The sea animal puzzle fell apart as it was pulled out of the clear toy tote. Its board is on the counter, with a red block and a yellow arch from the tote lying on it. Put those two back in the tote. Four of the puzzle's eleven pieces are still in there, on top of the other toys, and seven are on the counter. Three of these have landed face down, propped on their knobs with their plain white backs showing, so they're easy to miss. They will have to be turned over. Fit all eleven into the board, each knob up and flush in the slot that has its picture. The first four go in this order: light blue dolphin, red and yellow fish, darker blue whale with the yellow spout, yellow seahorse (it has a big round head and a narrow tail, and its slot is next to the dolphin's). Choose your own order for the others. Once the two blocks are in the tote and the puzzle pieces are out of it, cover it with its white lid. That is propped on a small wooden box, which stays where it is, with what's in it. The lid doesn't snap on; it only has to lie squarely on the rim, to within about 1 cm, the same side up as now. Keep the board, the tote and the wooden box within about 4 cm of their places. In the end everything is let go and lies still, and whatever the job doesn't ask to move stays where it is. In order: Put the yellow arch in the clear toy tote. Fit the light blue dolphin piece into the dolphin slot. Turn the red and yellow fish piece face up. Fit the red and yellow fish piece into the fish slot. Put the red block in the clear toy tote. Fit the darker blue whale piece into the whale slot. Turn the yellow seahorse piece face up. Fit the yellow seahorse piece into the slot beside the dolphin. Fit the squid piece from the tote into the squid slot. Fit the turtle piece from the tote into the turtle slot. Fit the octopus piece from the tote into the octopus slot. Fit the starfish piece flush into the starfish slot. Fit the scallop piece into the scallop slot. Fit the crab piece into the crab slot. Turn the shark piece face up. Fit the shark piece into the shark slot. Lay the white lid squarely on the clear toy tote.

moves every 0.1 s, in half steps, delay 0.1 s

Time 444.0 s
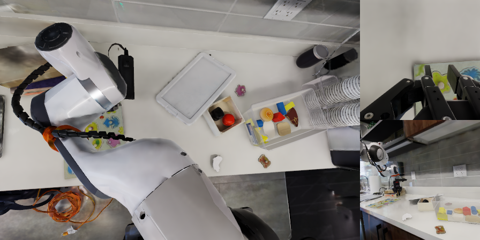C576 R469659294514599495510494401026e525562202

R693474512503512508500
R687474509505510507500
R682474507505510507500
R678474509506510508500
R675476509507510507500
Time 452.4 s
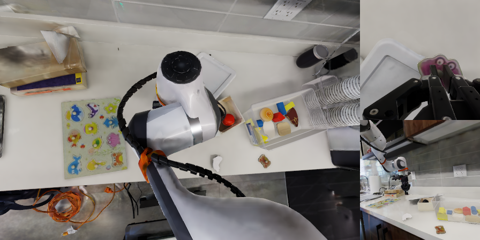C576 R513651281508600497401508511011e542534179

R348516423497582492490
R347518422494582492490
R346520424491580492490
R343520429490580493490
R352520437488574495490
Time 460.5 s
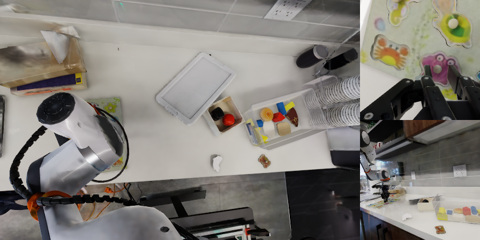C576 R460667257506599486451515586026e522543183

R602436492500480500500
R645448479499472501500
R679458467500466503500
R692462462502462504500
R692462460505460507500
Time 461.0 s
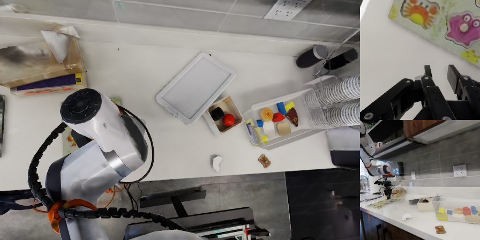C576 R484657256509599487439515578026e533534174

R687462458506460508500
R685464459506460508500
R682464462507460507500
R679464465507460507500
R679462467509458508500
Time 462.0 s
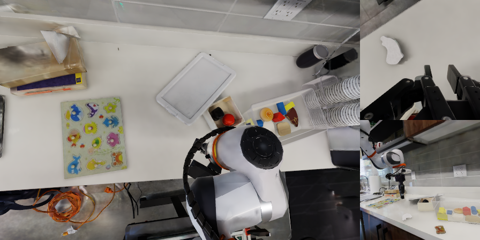C576 R551646244506600493411509546026e558522144

R679460480509460505500
R679460480507460504504
R679460480506458505500
R682458480504458504500
R684456480503460503500
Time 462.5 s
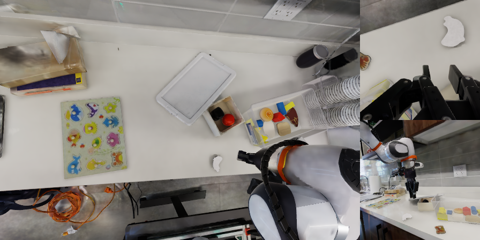C576 R585641238503600498403503525030e565523133

R690464482501460501500
R693474485501460501500
R671518489500466500500
R649560496497470500500
R607590510496478499500
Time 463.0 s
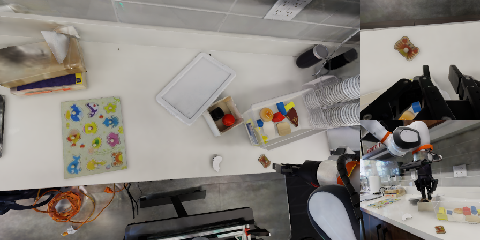C576 R618640231498600502400498501030e569524135

R579606523497484495500
R555590528497490492500
R541572532497492492500
R534540528500494492500
R533516527501496493500
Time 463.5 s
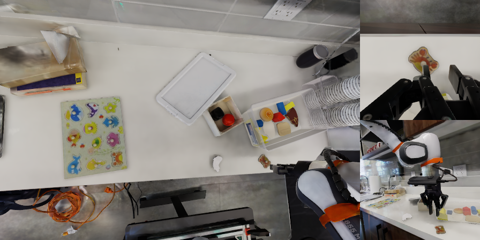C576 R624656230497600499400497496030e568524149

R533498527503496494500
R530490527504498496500
R527490527504498496500
R525492526504498496500
R522494520
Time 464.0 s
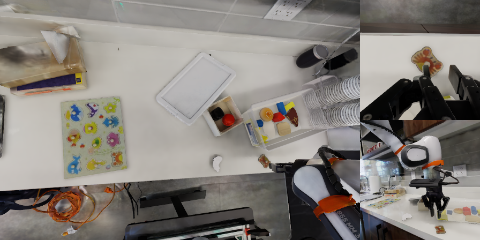C576 R625657231498600499400498496030e568525153

R516498512
R510502507
R504502501
hold
hold
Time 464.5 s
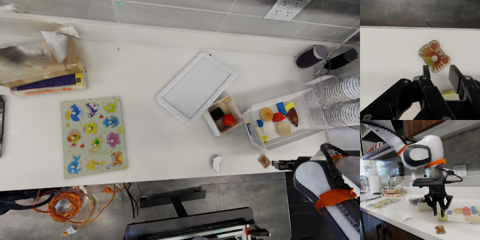C576 R628657234500600500400500495030e567525156

hold
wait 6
R497514500
R496528499
R496556499
R497580497
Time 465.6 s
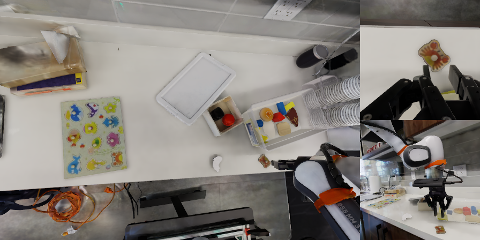C576 R628658234499600501400499495030e567526157

R501586496
R504580496496498496500
R507564495496498496500
R505550497
R504532498
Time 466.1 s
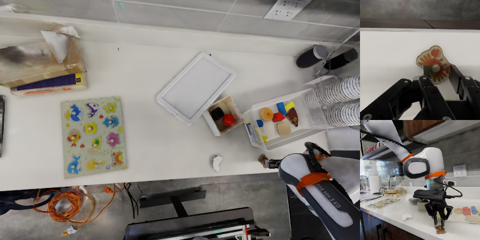C576 R627669234499600501400500495030e566528167

R504520498
R503512500
R503508500
R503508500
R501508501
R501506501
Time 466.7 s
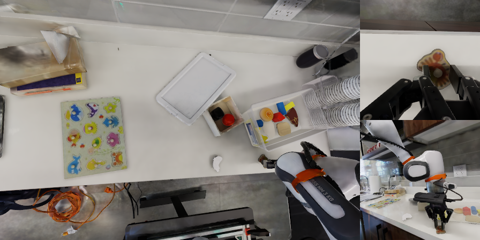C576 R627672233500600501400500495030e566529170

R501506501
R501504501499500499470
R503502500500500500470
R503500503500500500473
R503500503500500500484
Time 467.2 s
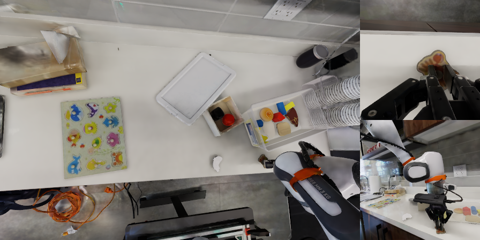C576 R627673233500600500400500495014e566530171

R501498501500500500489
R501500501499500501489
R500500500499500501489
hold
hold
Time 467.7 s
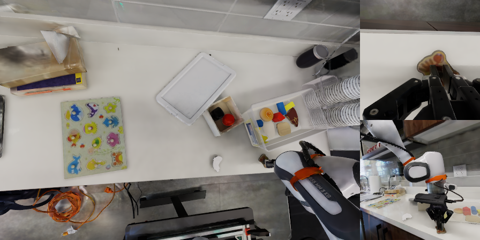C576 R628673234501600500400501495011e566530171

hold
R496498499
R496498499
R496498499
hold
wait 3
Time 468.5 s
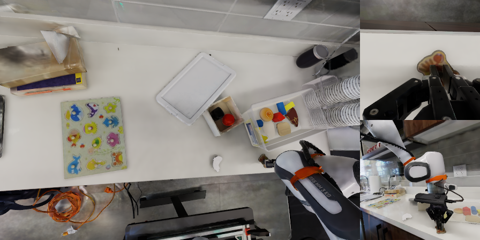C576 R628673234500600500400500494011e566530171

hold
R500480500
R501462499
R499422499
R496386496
R462380498503506500490
R429390498506508500490
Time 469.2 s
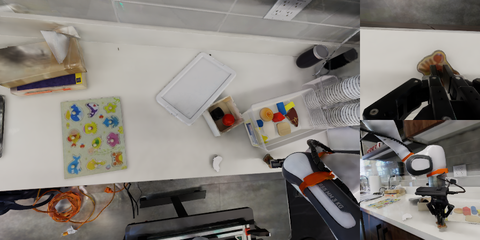C576 R629664234501600497400501493011e566528165

R374428497506514500490
R331464497504516498490
R300492495504518498490
R291504493504520496490
R293506492504520496490
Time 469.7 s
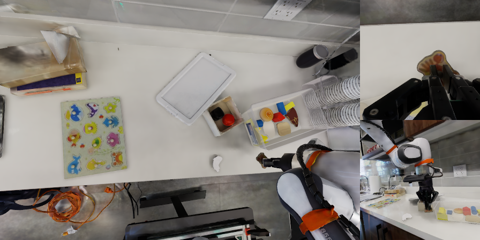C576 R607653236502600497400502502011e566523146

R300506493505520494490
R304504494505520494490
R309506495505520494490
R310506496505520494490
R311508495505522494490
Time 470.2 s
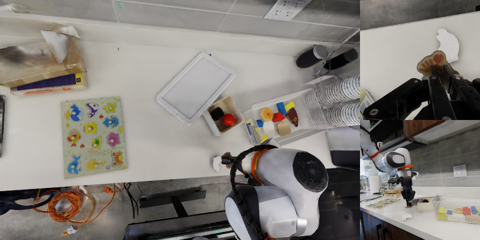C576 R570654236505600496401506514011e562522140

R311508495504522496490
R309510495503522497490
R310514496501522496490
R312514501498524496490
R312516506497524495490
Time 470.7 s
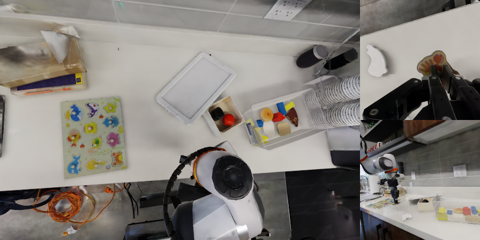C576 R535654236508600497404508525011e556522142

R312516509494524495490
R312518509494524495490
R311518510494524495490
R311518510494524495490
R308520511494524495490
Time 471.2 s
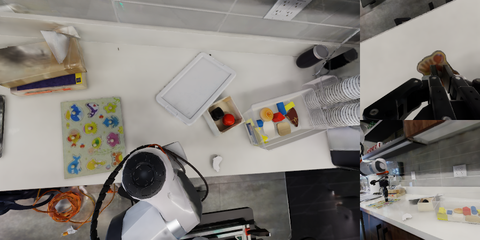C576 R501654236510599495408511538011e546524153

R319522510494522495490
R328524510493520493490
R367544507494518495490
R401562505495514493490
R446568503497510495490
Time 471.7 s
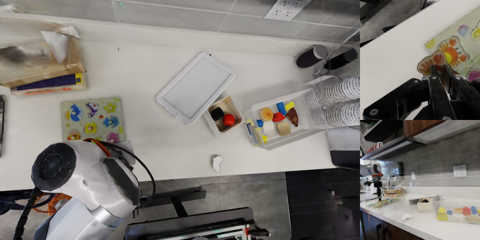C576 R470657237511599492413514547011e534530166

R476564503498508496490
R489542503
R492524506
R492510509506502500490
R493506507506502500490
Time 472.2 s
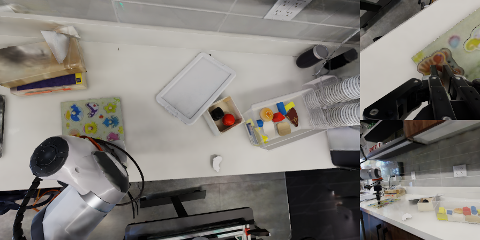C576 R466665236513598488415517549011e528534173

R493506507506502500490
R495508506
R497508503
R499506501
R500504500
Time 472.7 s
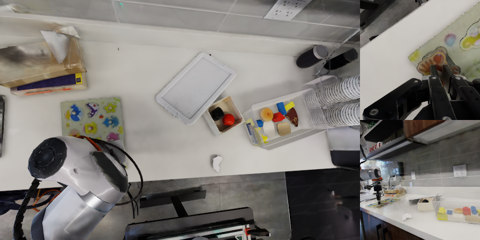C576 R465666237513599490415516550011e528534173

hold
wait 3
R500506497
R498514496
R498520496
R498526496
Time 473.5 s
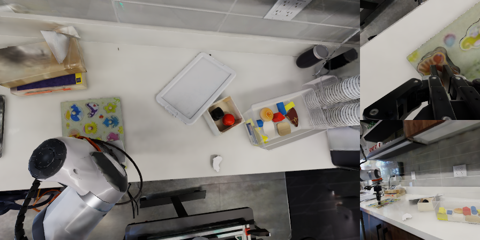C576 R465667237513599490415516550011e527535173

R501520496
R503514497
R503506497
hold
hold
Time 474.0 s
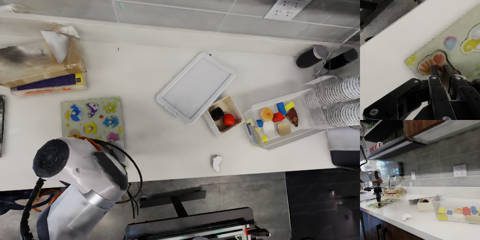C576 R465670237513599490415516550011e526536175

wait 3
R501500499
R499500501
R497500503
R495500503
R495500503
R495500503
R496500504
R496500504
R496500504
R496500504
R496500504
R497500503
hold
hold
R500500500500500500515
R500498500500500500515
R500498500500500500515
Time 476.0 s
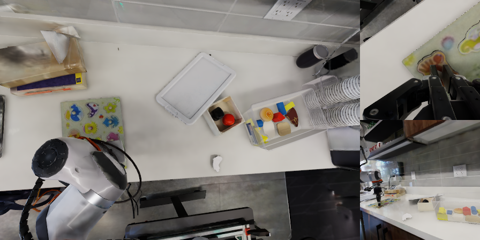C576 R464670237513599490415516550016e526536175

R500498500500500500506
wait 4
R500482500
R499466501
R514452502496490502500
R534442498490482505500
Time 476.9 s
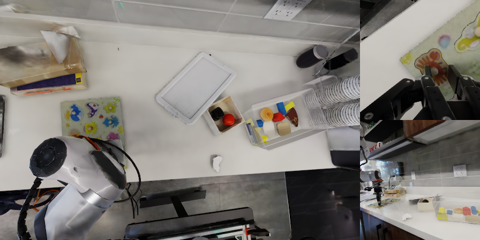C576 R463668239512599491415515550026e527536175

R576448493479464511509
R610456488470450516509
R649470480459434519515
R671480474453424520508
R679486467447418517514
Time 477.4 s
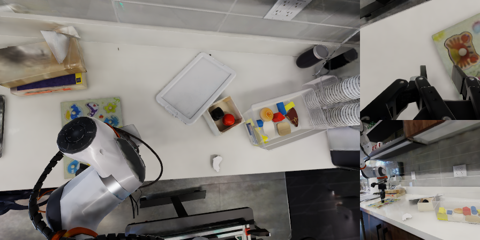C576 R479662241511597480404516524041e533533173

R678488466444416514508
R672490466441416509517
R670488472442416505511
R669490482443414495517
R669494491444414490510
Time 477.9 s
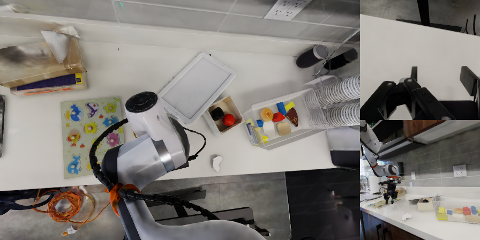C576 R514661237525587457406511468060e540533177

R665498495445416483516
R661498497449418479507
R646498496456426477512
R631496494461432478505
R608496490468444479509
